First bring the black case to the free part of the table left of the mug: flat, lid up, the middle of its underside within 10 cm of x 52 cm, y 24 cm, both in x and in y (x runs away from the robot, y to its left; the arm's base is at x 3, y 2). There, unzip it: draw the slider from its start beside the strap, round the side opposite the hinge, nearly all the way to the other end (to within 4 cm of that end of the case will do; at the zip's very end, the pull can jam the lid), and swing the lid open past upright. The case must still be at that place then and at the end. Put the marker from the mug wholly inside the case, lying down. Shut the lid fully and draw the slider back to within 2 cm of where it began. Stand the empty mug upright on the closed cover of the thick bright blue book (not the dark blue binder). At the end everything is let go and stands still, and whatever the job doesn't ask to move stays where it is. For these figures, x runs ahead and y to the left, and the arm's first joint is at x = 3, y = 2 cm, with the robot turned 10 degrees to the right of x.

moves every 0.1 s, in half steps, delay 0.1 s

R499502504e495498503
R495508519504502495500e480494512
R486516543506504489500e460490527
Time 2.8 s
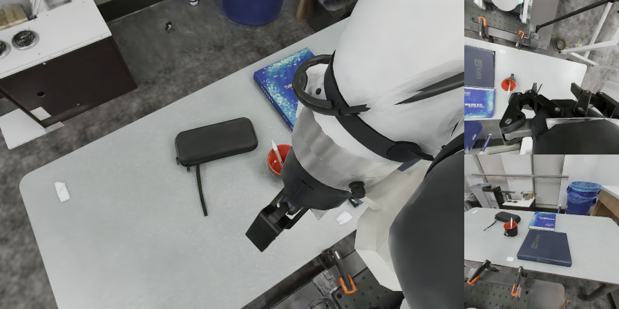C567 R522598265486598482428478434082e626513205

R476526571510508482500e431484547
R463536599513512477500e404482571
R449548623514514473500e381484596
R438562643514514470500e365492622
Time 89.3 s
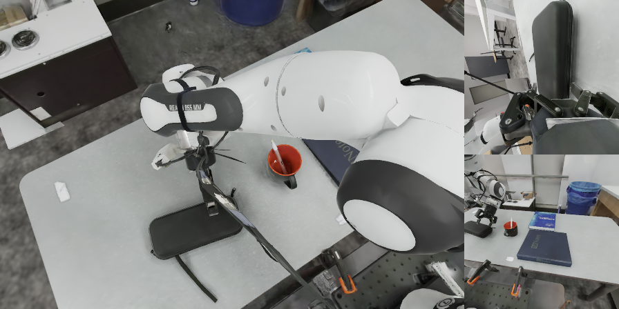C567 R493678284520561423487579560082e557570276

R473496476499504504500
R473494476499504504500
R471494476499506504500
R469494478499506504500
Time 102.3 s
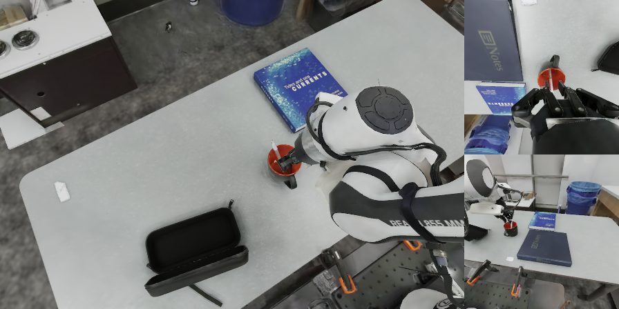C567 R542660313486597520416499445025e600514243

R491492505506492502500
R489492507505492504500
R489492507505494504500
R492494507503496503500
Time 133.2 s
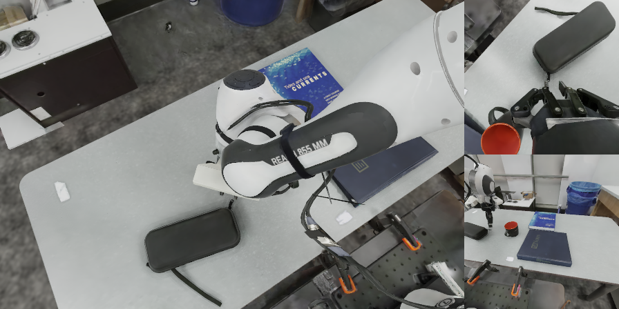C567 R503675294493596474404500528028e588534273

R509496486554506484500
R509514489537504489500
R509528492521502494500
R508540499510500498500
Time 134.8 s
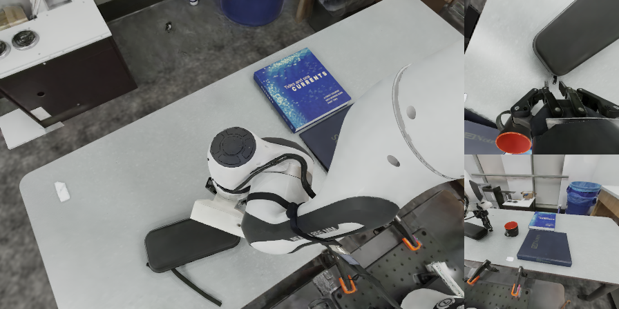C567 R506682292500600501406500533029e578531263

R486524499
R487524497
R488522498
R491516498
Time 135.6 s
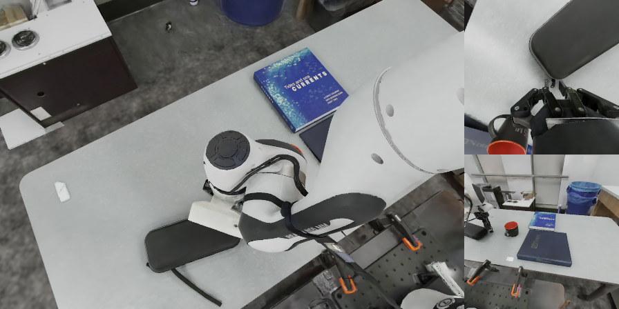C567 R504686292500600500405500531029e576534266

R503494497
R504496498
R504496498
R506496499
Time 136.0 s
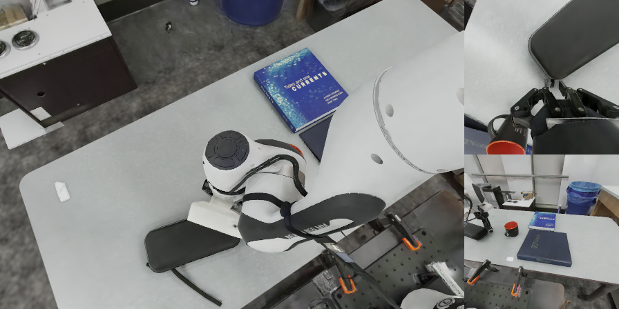C567 R503686292500600500405500531029e576534266

R506496499
R506496499
R506496499
R506496499
R506496499
R506496499
R504496498
R504498498
hold
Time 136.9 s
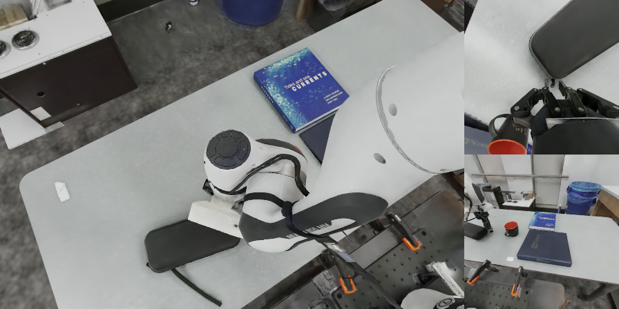C567 R504685292500600500405500531029e577534265

R501500498500500500472
R500500500500500500472
R500500500500500500474
R499500502500500500483
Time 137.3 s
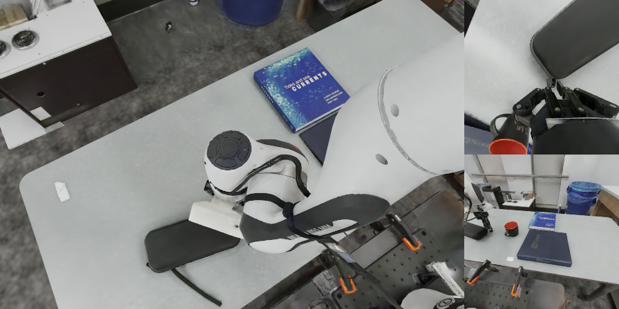C567 R504685292500600500405500531013e577534265

R499500502500500500492
R499500502500500500494
R499500502500500500494
R499500502500500500494
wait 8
R497506497
R497512495
R492514494
R488516490
R479516494
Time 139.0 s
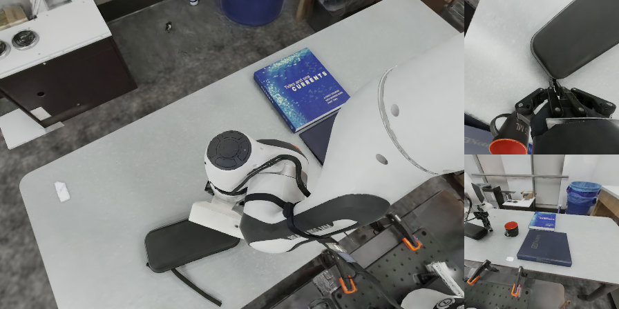C567 R504685292500600500405500531006e577534265

R471516494
R465516495499496502494
R461516494498490499494
R461516494498476499494
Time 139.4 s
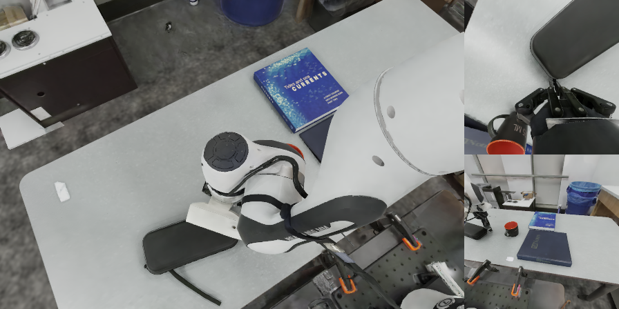C567 R502685292500600501405499531006e576534265

R461516491498460499494
R461518491497450497494
R464518491497446497494
R464516491497448497494
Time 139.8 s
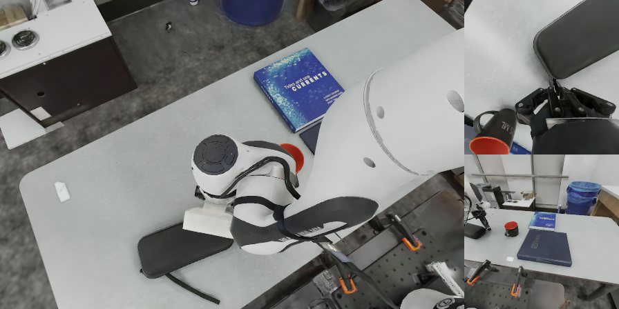C567 R498685291499600501401499514006e575536266

R464518491497448497494
R465518489497452497494
R465518489496456499494
R463518488496460499494
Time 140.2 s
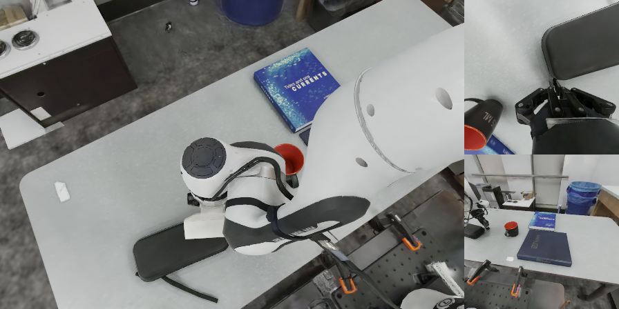C567 R493685290500600502401500488006e573538268

R463518488496464499494
R468518489496470499494
R470518489496478499494
R472516490497484497494
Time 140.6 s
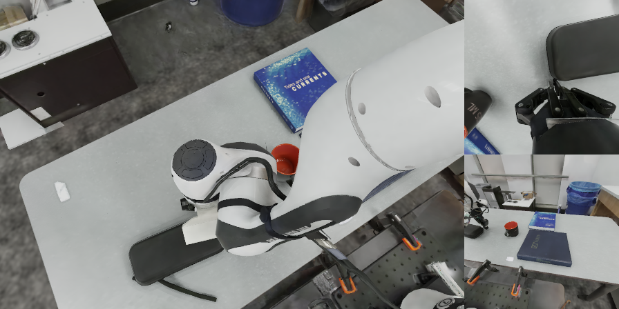C567 R489685289499600502403500475006e572539269

R473516489497488497494
R472516487497488497494
R472516487497490497494
R476516488497490497494
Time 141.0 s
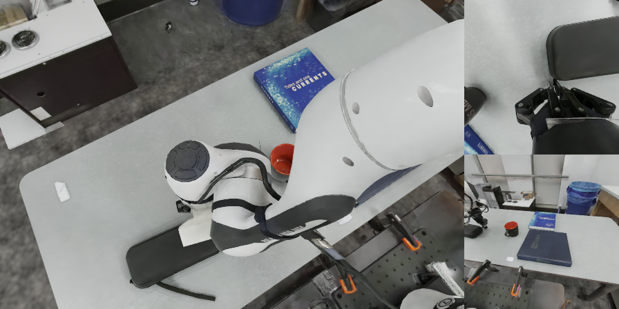C567 R487685288499600501404500472006e572541269

R482516490497492497494
R485516493497494497494
R488516493497494497494
R489516494497494497494
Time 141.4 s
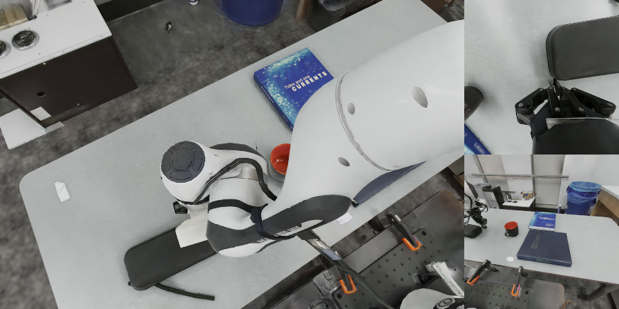C567 R486685288499600501404500471006e571541270

R491516492497494497494
R492516494
R496516492
R501516493
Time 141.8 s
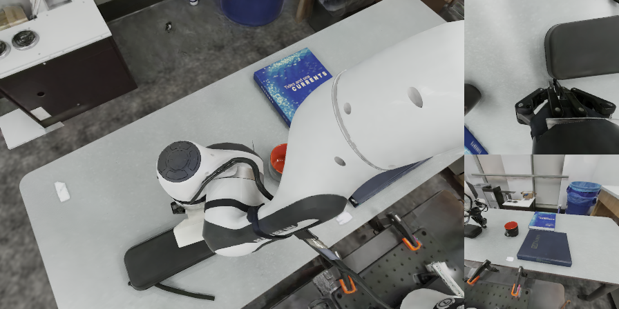C567 R484685288499600501405500469006e571542270

R503516493
R506516492
R506516492
R506516492
R505520491
R503526487
R499526486
R496528486
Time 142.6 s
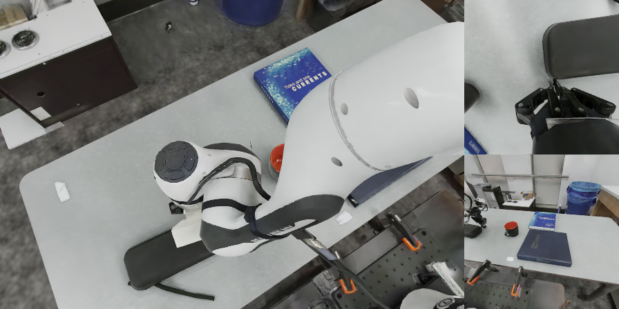C567 R483685288499600501405500468006e570543270

R494528485
R494528485
R495528483
R495528483
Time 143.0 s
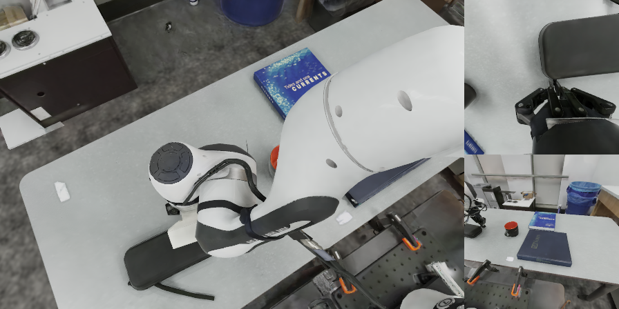C567 R481685287499600501405500467006e569544270

R497526482
R497526482
R497526482
R497526482
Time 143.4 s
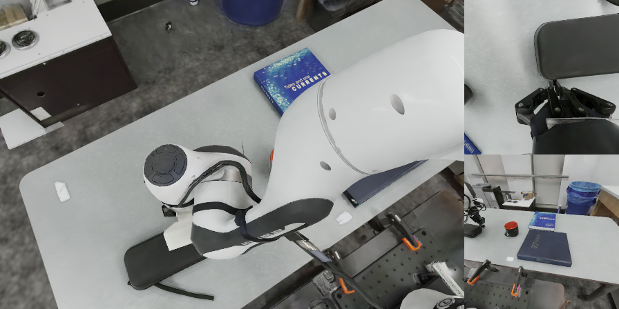C567 R478685287499600501406499467006e568544270

R497526482
R497526482497504497494
R498526480497504497494
R498526480497506497494
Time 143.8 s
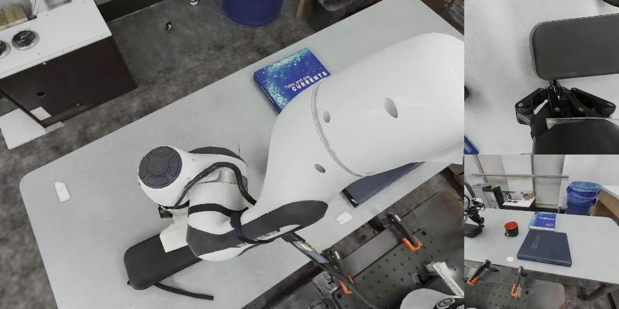C567 R476685286499600501406499466006e567545270

R501526483497506497494
R505526484497506497494
R507526485497506497494
R510526485497506497494
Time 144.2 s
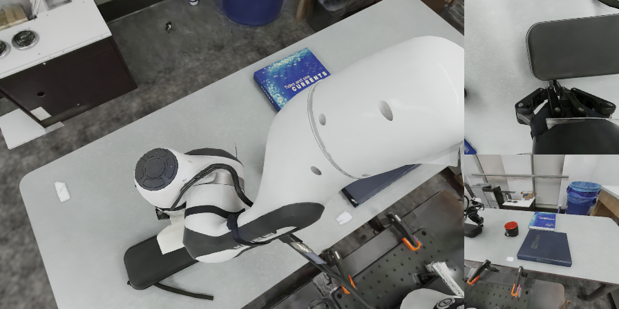C567 R475685285499600501406499466006e566546269

R511526486497506497494
R511526486497506497494
R511526486497506497494
R511526486497506497494
R506524487497504497494
R501524486497502497494
R494524482497494497494
R488524480497488497494
R485524477497484497494
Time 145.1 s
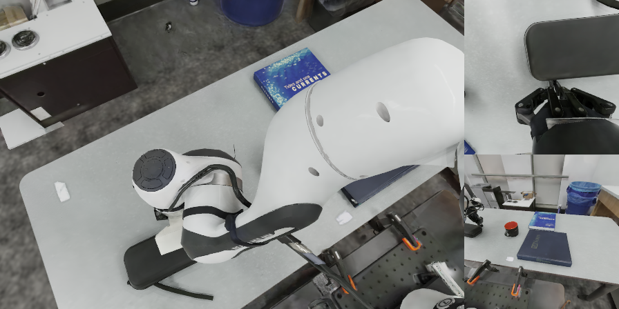C567 R474685285499600501407499465006e565546269

R482524478497484497494
R482524478498490496494
R482524478498494496494
R482524478498496496494
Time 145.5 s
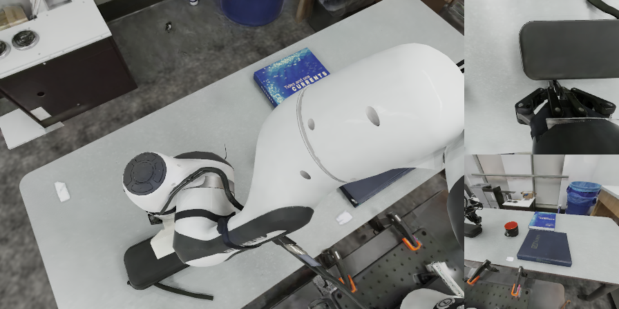C567 R470685283499600501409499459006e564548269

R482524478
R480524476
R480524476
R479524478
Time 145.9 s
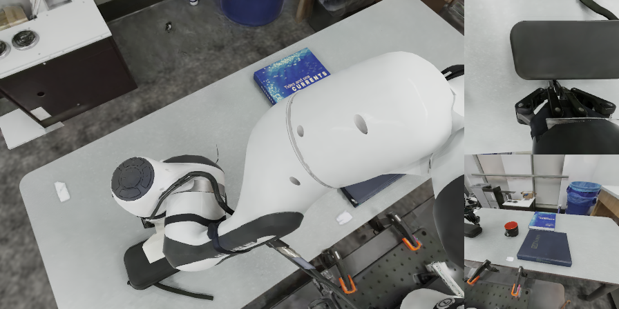C567 R467685281499600501409500458006e562550268

R478524477
R478524477
R478524477
R476524475
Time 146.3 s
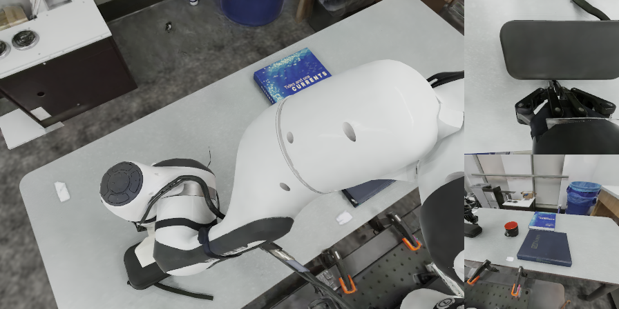C567 R463685280499600501410500456006e560552268

R476524475
R476524475
R476524475
R476524475496504499494
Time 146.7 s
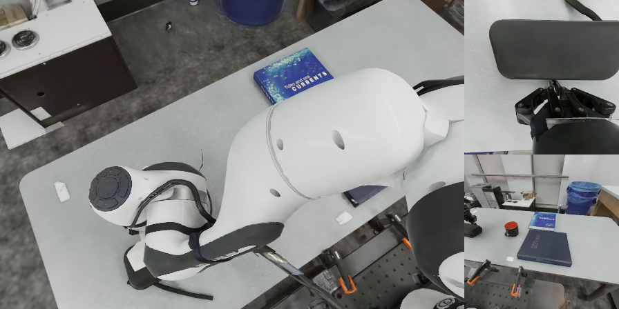C567 R459685278500600502410500456006e557553267

R475524474496506499494
R475524474496506499494
R473524473496506499494
R473524473496506499494
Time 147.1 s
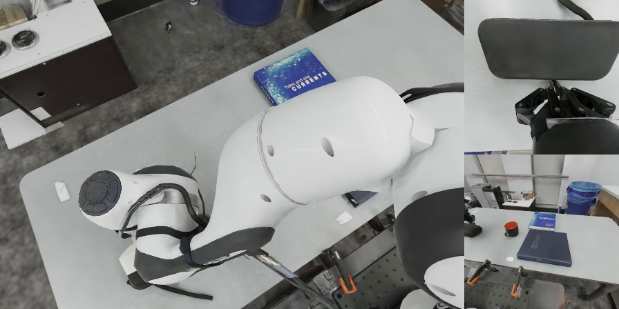C567 R455685276499600502411500455006e555556266

R474524471496506499494
R474524471496508499494
R474524471496508499494
R474524471496508499494
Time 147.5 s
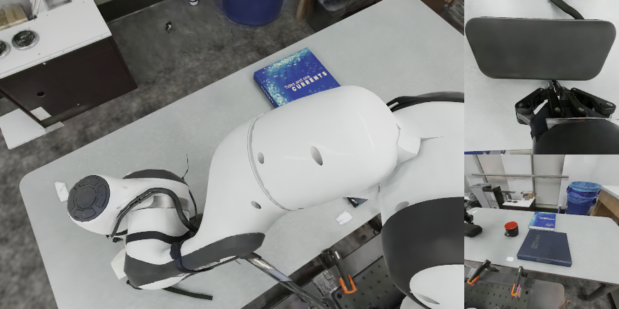C567 R451685274499600502411500455006e553558265

R474524471494506498494
R482524475494506498494
R483524476494506498494
R485524477496506499494
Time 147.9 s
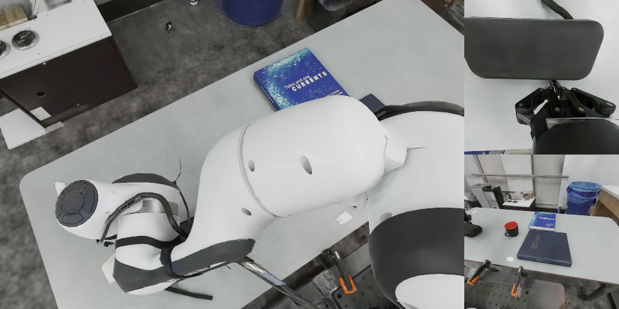C567 R448685273499600502411500455006e551560264

R486524479496506499494
R485524477496506499494
R485524477496506499494
R485524477496506499494
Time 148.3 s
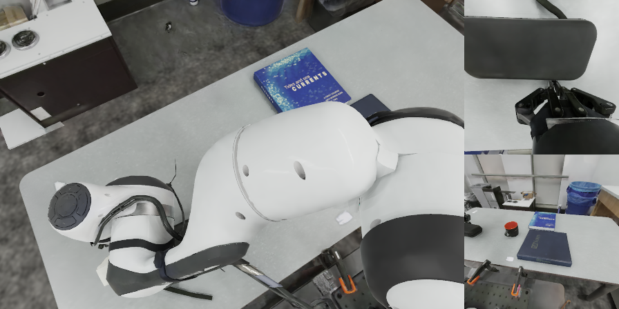C567 R446685272499600502411500455006e550562263

R491524480495506496494
R497524482495508496494
R501524483495508496494
R504524485496506499494
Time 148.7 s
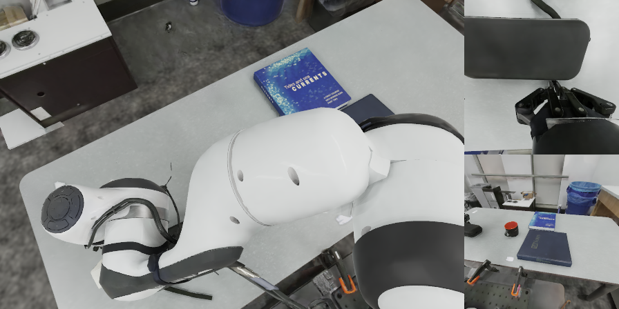C567 R444685271499600502411500455006e549563262

R506524487496506499494
R506524487496506499494
R506524487496506499494
R506524487496506499494
R506524479496506499494
R506522474496504499494
R498522470496500499494
R491522470497496497494
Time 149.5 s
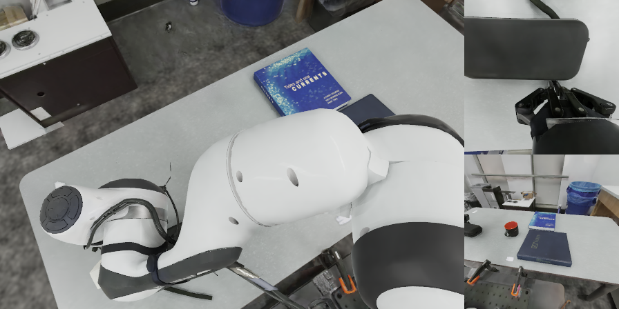C567 R443685270499600502411500455006e548564262

R488524470497490497494
R483526473497486497494
R482528478497480497494
R482526478497476497494
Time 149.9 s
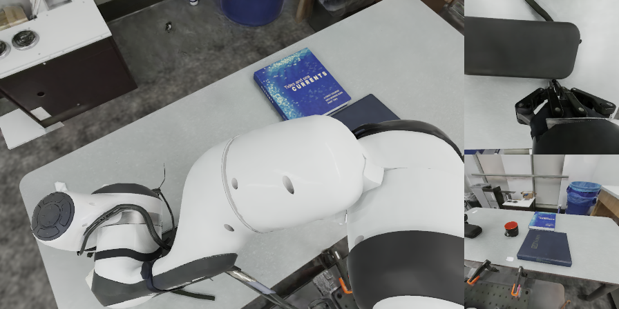C567 R440685268499600502414500450006e547565261

R482526478497472497494
R482526478497468497494
R483526476497466497494
R486526476498464499494
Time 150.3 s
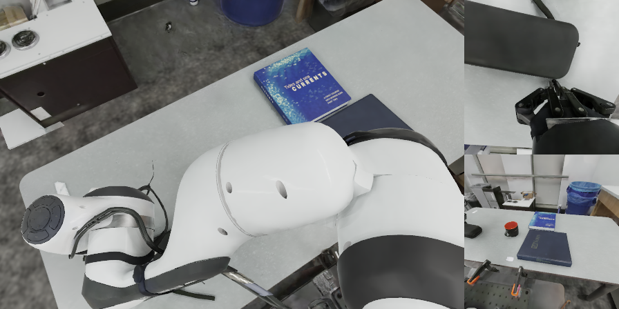C567 R438685266500600501421500439006e546567260

R487526474498460499494
R489526473498458499494
R493526471498456499494
R494528469497454497494
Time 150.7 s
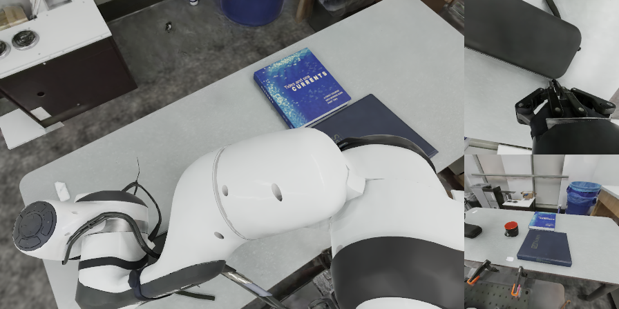C567 R435685264499600501434500425006e545570260

R497528469498454496494
R500528469498452496494
R504528467500452497494
R505526468500450497494
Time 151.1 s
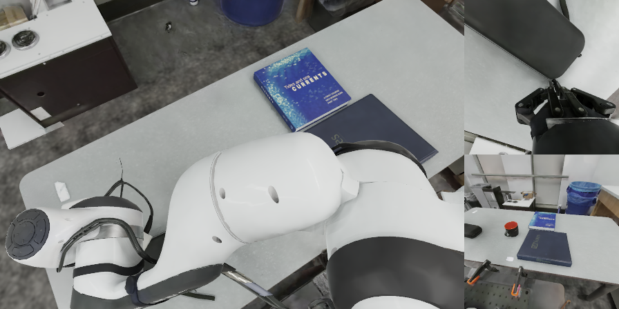C567 R434685260499600500453500412006e544571259

R508526468500450497494
R511528470500450497494
R516528471500450497494
R517526473500452497494
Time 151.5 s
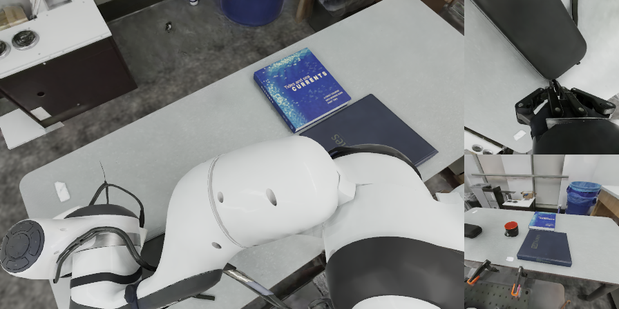C567 R433685257499600501477500403006e544572259

R518526471498452499494
R521526471498452499494
R523526472498454499494
R526526472497456497494
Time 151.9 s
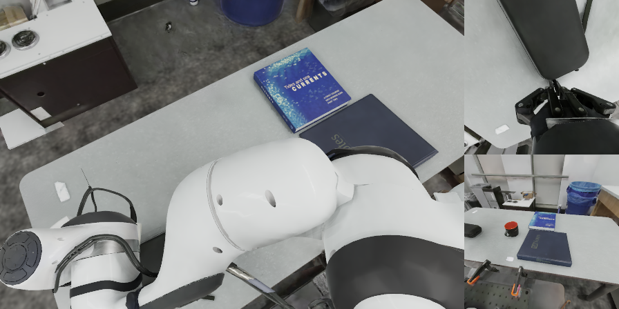C567 R433685253500600501500501400006e544572259

R526526472498458499494
R526526472498460499494
R526526472498464499494
R526526472498468499494
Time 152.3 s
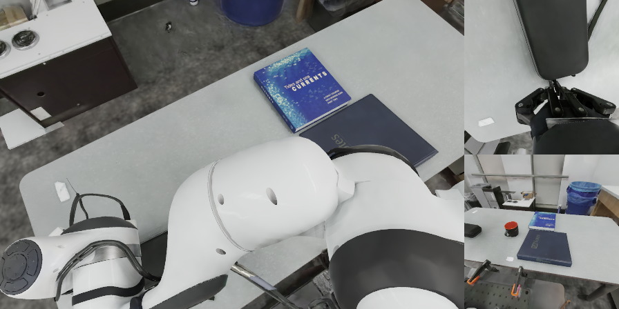C567 R434685250500600501520501402006e544572259

R525524476498476499494
R525524476498478499494
R526524475498480499494
R527524473498480499494
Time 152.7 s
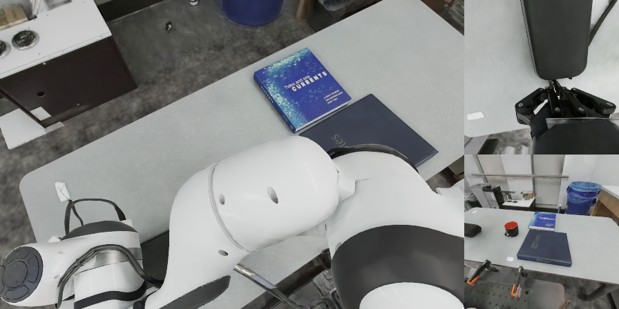C567 R435685248500600501531501405006e544572260

R526524477498484499494
R524524483498490499494
R523524488498494499494
R522524489
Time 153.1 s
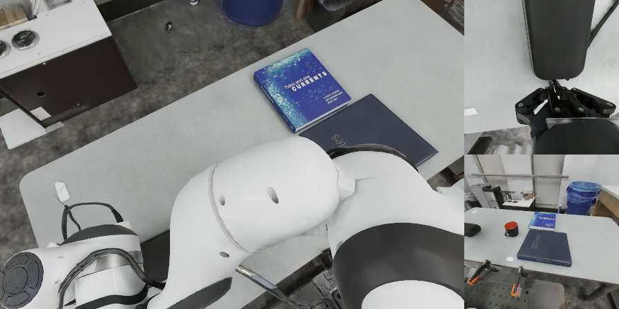C567 R436685246500600501537501407006e544571260

R522524489
R522524489
R522524489
R522524489
R519520495
R516518500
R516516500
R517516498
R518516491
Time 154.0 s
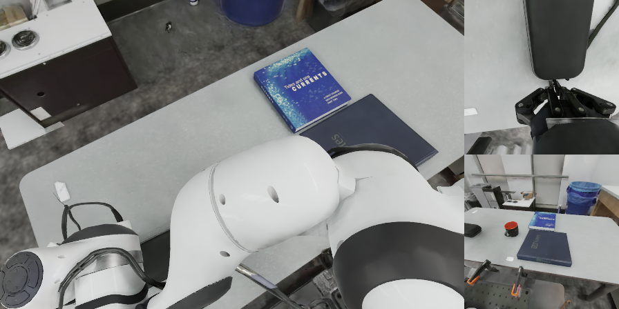C567 R436685247500600501537500407006e544571260

R520516485498494499494
R522516479498490499494
R526516475498486499494
R527516470500484500494
